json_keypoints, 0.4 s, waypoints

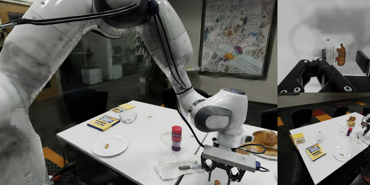R 441 -408 22, -4 2 -100, -5 100 3, 58. Camera -108 -440 509, 79 54 -28, 56 -83 -3
{"arm": {"points": [445.2, -411.1, 141.5, 442.7, -447.3, 20.6, 438.6, -369.3, 22.6]}}

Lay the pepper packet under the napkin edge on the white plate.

{"arm": {"points": [447.1, -412.8, 127.7, 446.8, -450.5, 7.4, 443.4, -373.1, 8.1]}}
